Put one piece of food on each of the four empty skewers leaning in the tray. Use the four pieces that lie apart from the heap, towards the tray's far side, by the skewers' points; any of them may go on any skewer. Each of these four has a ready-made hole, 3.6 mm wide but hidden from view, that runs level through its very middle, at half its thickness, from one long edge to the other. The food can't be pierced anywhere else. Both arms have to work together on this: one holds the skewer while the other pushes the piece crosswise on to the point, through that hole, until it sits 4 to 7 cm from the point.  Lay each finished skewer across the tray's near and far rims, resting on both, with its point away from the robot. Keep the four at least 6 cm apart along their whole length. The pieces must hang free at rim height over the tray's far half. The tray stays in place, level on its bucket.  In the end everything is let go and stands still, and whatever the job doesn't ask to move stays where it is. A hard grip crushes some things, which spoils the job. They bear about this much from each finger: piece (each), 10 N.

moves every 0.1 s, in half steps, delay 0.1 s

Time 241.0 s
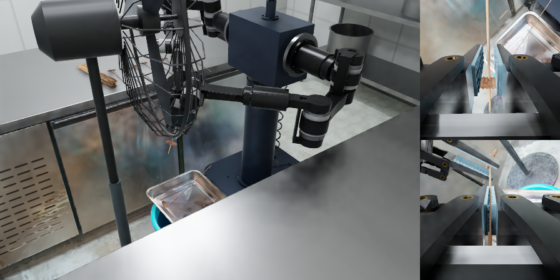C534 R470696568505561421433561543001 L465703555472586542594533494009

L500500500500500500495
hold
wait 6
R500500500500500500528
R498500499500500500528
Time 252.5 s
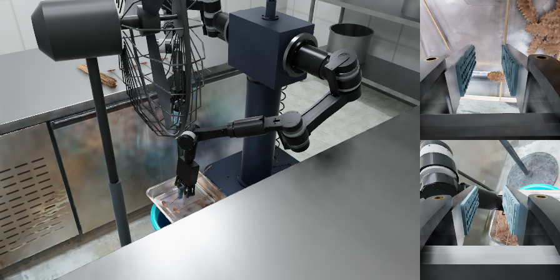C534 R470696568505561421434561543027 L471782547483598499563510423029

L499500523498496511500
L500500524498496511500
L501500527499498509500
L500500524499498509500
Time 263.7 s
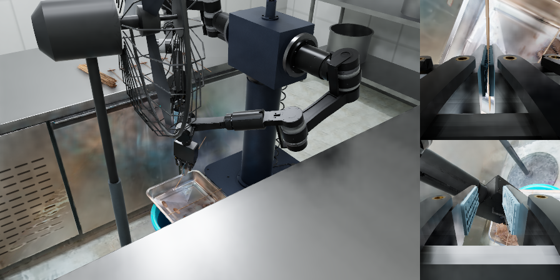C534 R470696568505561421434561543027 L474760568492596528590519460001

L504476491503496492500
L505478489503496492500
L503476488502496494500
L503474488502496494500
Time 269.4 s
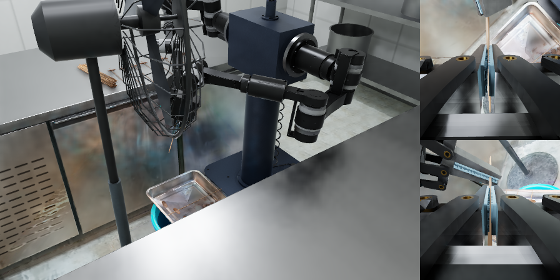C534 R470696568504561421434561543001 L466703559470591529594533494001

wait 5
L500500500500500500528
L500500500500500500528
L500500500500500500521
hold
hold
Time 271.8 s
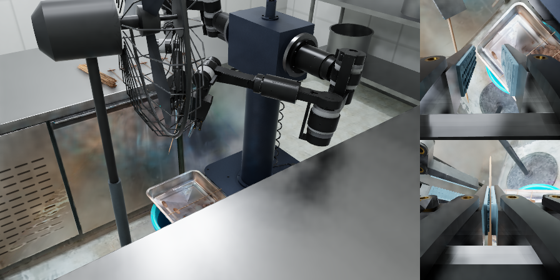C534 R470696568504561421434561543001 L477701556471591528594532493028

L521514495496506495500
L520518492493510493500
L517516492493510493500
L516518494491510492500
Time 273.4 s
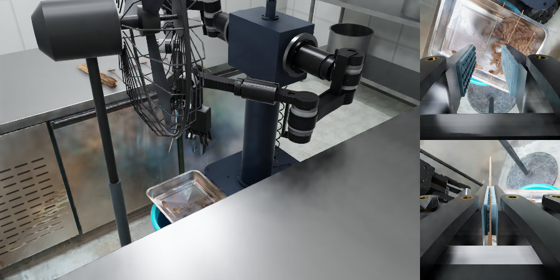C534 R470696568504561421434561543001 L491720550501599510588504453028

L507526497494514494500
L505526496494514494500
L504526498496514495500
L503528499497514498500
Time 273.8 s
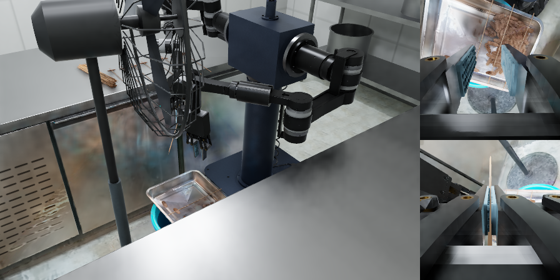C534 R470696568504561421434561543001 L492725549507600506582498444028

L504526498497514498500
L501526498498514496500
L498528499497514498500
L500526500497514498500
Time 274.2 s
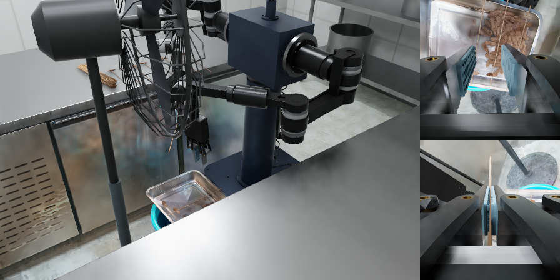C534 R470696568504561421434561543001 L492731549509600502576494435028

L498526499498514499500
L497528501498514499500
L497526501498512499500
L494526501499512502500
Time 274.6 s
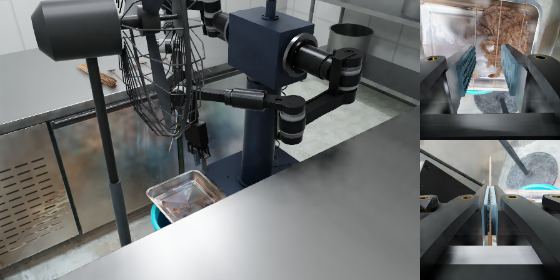C534 R470696568504561421434561543001 L492737548511599499568492427028

L493526500499514502500
L494526501499514502500
L493526503499512502500
L492526502499512502500
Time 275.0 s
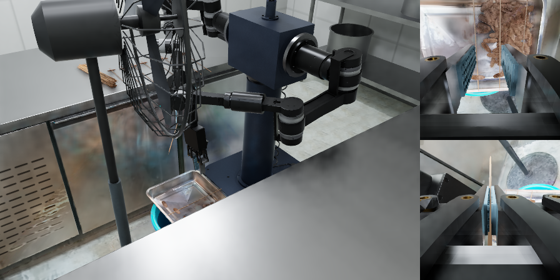C534 R470696568504561421434561543001 L491742548510599497560492421028

L492524502501512503500
L491524503501512503500
L489526502499514504500
L489524502499512504500
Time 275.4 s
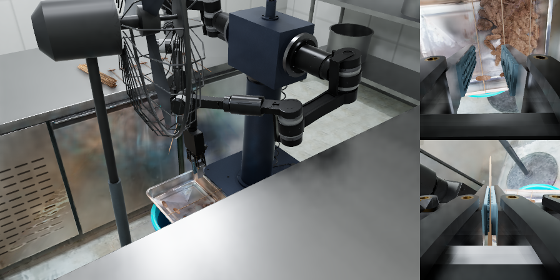C534 R470696568504561421434561543001 L489748548507600496553493415028

L487522501499512504500
L488524504501514506500
L486524503501512506500
L486522503501512506500
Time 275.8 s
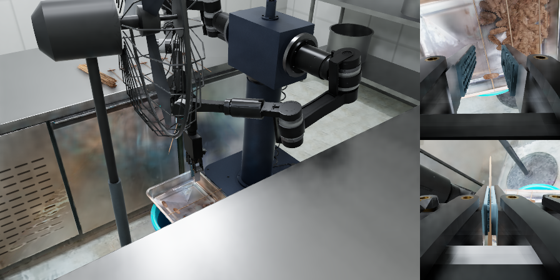C534 R470696568504561421434561543001 L486753549503600496544495410028

L485522504501512506500
L485522504501512506500
L485522504501512506500
L483522503500510507500
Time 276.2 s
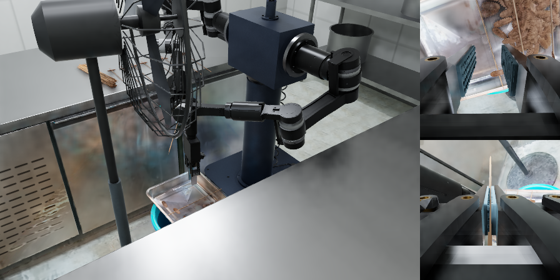C534 R470696568504561421434561543001 L483758550499600497535498406028

L483520503500510507500
L482520505500512507500
L481520504500512507500
L482518505502512508500
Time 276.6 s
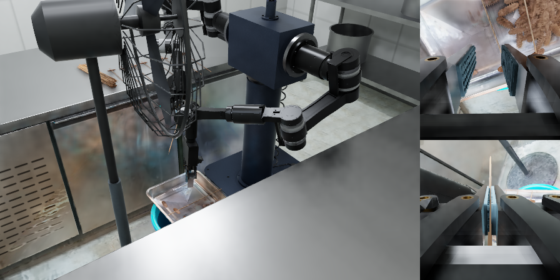C534 R470696568504561421434561543001 L479762551493600497527499404028

L481518504502512508500
L481518504500512507500
L481518504500510507500
L481518504502510508500
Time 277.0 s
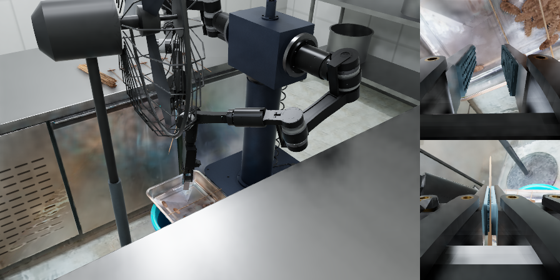C534 R470696568504561421434561543001 L475766551487599499519501402028

L479516505500512510500
L479516505500510510500
L479516505500510510500
L478516504500512510500
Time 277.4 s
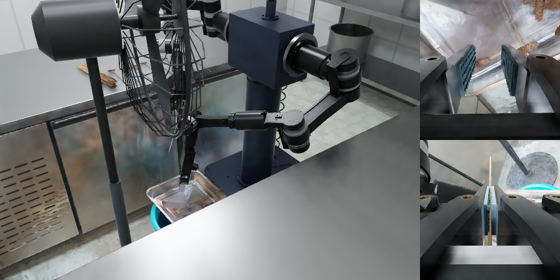C534 R470696568504561421434561543001 L469770553479598501509503400028

L478514504500512510500
L478514504500510510500
L478514504500510510500
L478514504500510510500
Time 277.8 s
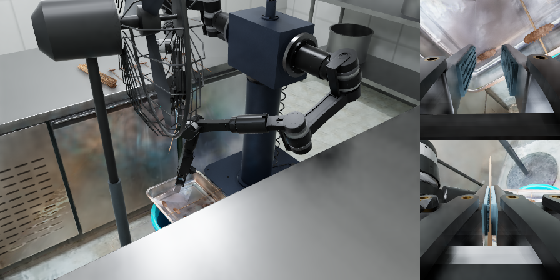C534 R470696568504561421434561543001 L464773555472596503500504400028

L478514504500510510500
L477514506499510509500
L477512506499510509500
L477512506500510510500
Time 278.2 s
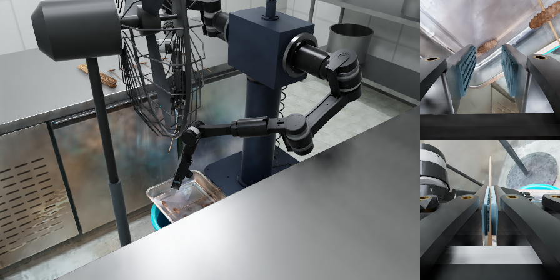C534 R470696568504561421434561543001 L459776555466594505492503400028

L477512506499510512500
L478512504499510512500
L478512504499510512500
L475512505499510512500
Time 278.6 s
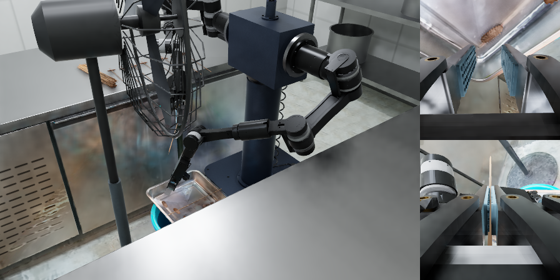C534 R470696568504561421434561543001 L454778557458590508483502401028

L477512506500510510500
L489506502499504504500
L492508502499502504500
L486512503500506507500
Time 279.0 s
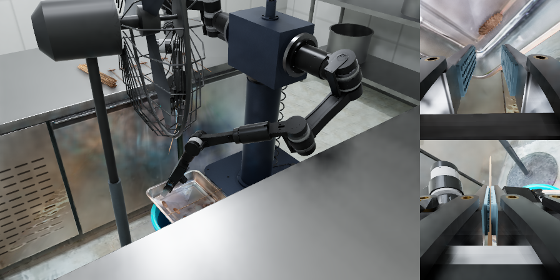C534 R470696568504561421434561543001 L450780557453588510478500402028

L486512503500506507500
L489510502501504506500
L493512503
L494512501499502504500
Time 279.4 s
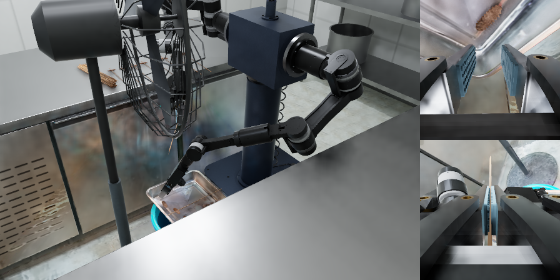C534 R470696568504561421434561543001 L447783558450586512474499403028

L493512503
L496512502
L497510501501502503500
L497508501
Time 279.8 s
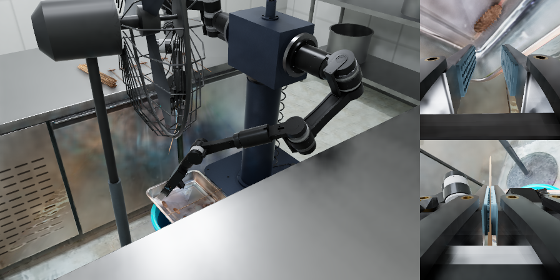C534 R470696568504561421434561543001 L446785558448584513473498404028

L499508502
L499506502
L499506502501500503500
L500506500
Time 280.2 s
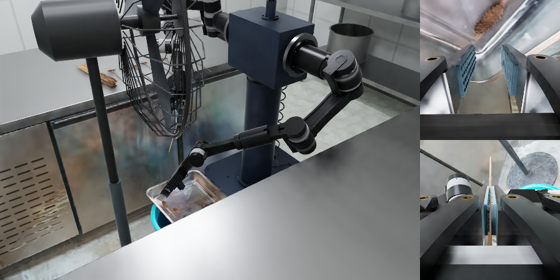C534 R470696568504561421434561543001 L446786558448584513473498404028

L500506500
L500506500
L500504500
L500504500
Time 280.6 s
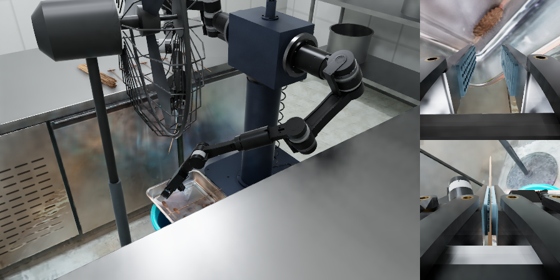C534 R470696568504561421434561543001 L446788558447583513473498404028

L500506500
L500504500
L500504500
L499504502
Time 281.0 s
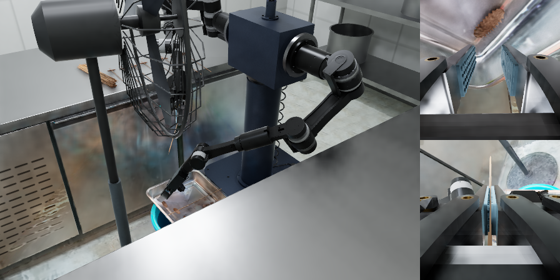C534 R470696568504561421434561543001 L446789558447583513473498404028

L500504500
L500504500
L500506500501500503500
hold
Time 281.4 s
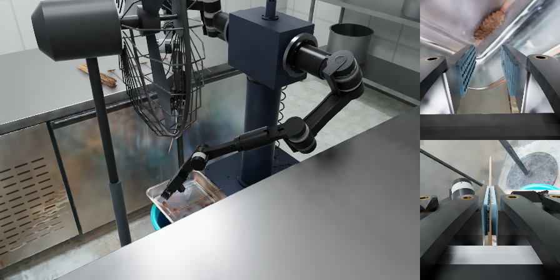C534 R470696568504561421434561543001 L446790558446583513472498404028

hold
hold
hold
hold
L489506502500500500479
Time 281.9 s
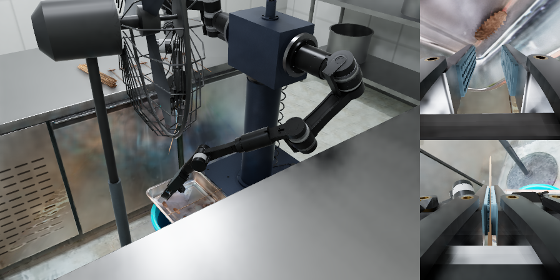C534 R470696568504561421434561543001 L446790558446583514472498404028

L481510504500500500479
L481514507501498498488
L483514508500498500507
L490508508500500500507
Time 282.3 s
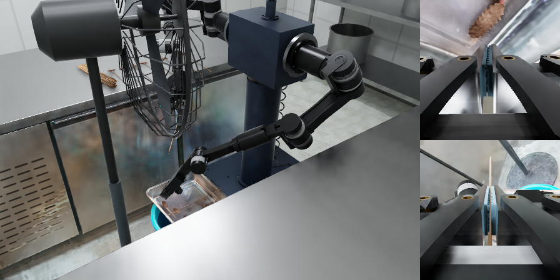C534 R470696568504561421434561543001 L442793558446583513473497404001

L498510503500500500505
L499516502500500500505
L499516502501500498505
L498508499503498499505
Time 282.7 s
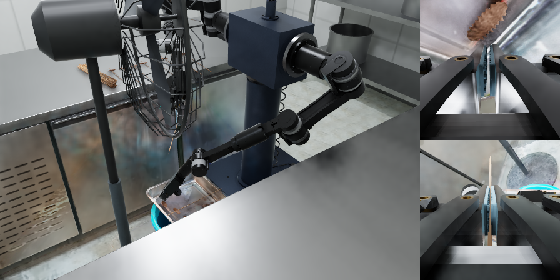C534 R470696568504561421434561543001 L442796559446583513472497404002

L499500504502500501505
L507500504498500499505
L511502505499500497505
L508500506
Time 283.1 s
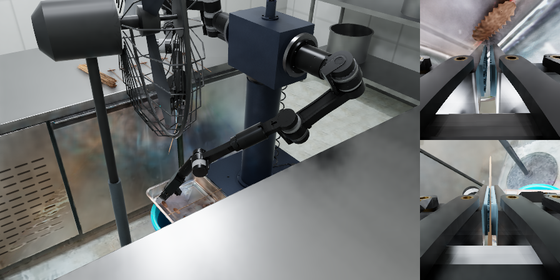C534 R470696568504561421434561543001 L442796560446583514473498404003

L508500506
L509500504498500499500
L511502502
L509502504
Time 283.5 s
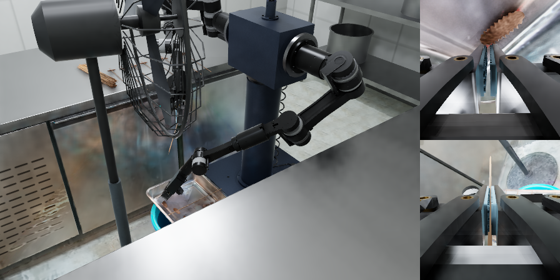C534 R470696568504561421434561543001 L444796561446583513473498404003

L508502503499500497500
L506500502
L508500503
L507500500499502497500
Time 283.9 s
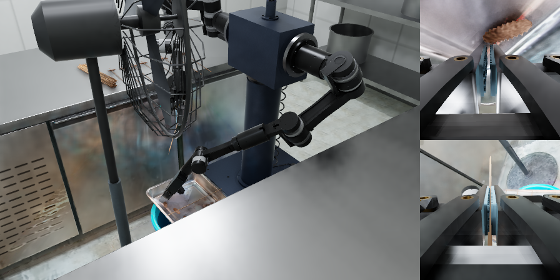C534 R470696568504561421434561543001 L445796562447584513473498404003

L506502499
L503500502
L503500502
L503500502
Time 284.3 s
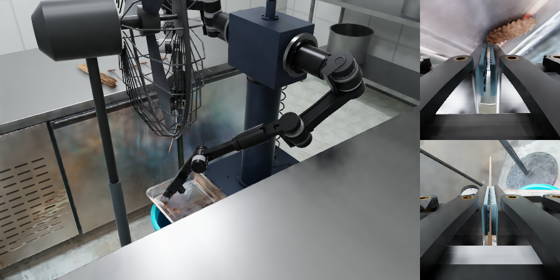C534 R470696568504561421434561543001 L446796562449585513472498404003

L504502501498502499500
L504500501
L506500502499502497500
L506500502
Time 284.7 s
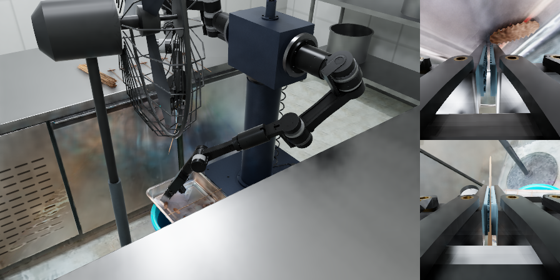C534 R470696568504561421434561543001 L447796563449585513471497404003

L504500501
L504502501499502497500
L504500501
L503500499
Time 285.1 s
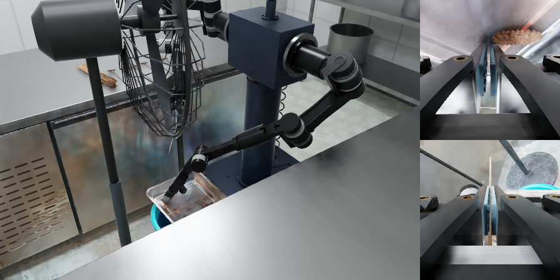C534 R470696568504561421434561543001 L449796562451586514470498405003

hold
hold
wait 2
L491498499
L482496498
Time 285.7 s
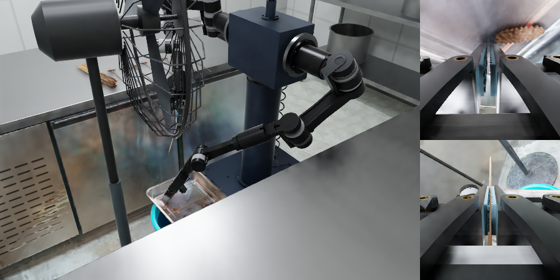C534 R470696568504561421434561543001 L448796563451586514469498405003

L485496490499496497500
L491496484499492497500
L495498479498492499500
L497500476498492499500
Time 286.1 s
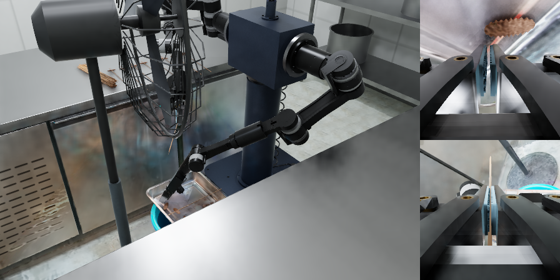C534 R470696568504561421434561543001 L446796560452587512473498404003

L497500486
L500502490
L500506486
L500504490
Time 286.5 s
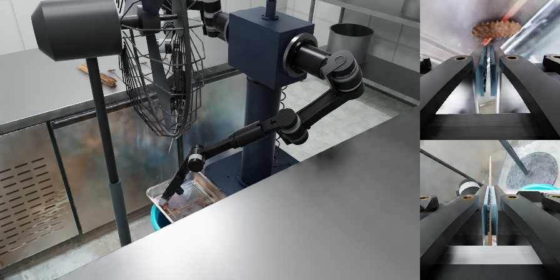C534 R470696568504561421434561543001 L446796557452587510475497403003

hold
L507500504501502498500
L513502506499504497500
L508500506
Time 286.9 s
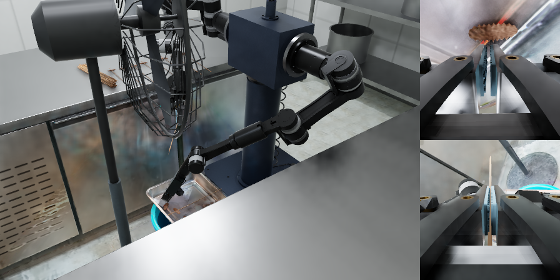C534 R470696568504561421434561543001 L446796556453587510475498403003

L509500501499504497500
L511502505499506497500
L508502506500504500500
L508500506500506500500
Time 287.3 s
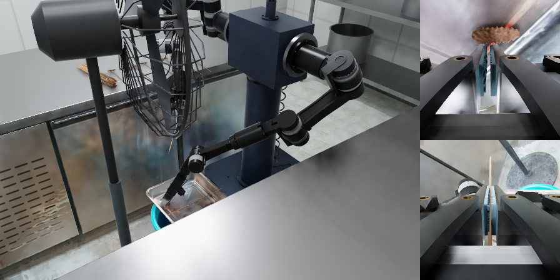C534 R470696568504561421434561543001 L448796557454588511472498404003

L509500504499508497500
L508502503499506497500
L507500504500506500500
L505500503500506500500
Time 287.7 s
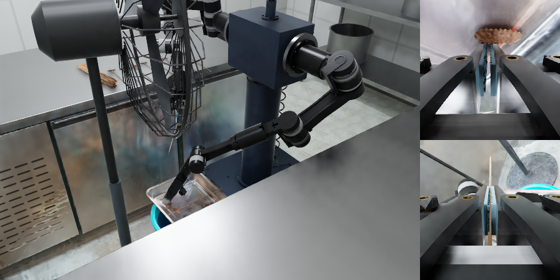C534 R470696568504561421434561543001 L450796558456589513467498406003

L506502502498504499500
L507500504498504499500
L505500503500504500500
L504500501501504498500
